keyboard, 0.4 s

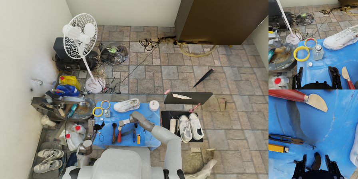R 24 1337 321, 2 100 6, -21 -5 98, 51. L -285 1216 299, 12 58 81, 99 -1 -14, 70. Camera 1410, 1 89 45, 100 -1 0

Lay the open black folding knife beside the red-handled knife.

R> d44 r4 w12 k2 e10 l2
